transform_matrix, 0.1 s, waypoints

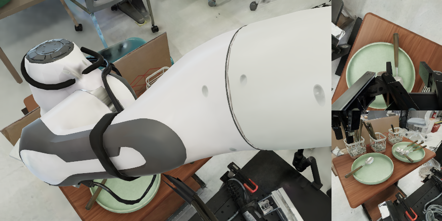R 543 246 196, -8 16 -98, 89 45 0, 46. Camera 236 252 822, 42 -35 -84, -64 -77 0
matrix: -0.447 0.891 -0.077 0.543 0.877 0.454 0.155 0.246 0.173 0.001 -0.985 0.196; gripper: 0.046

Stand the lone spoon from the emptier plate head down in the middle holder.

matrix: -0.512 0.857 0.055 0.526 0.853 0.515 -0.090 0.279 -0.106 0.000 -0.994 0.150
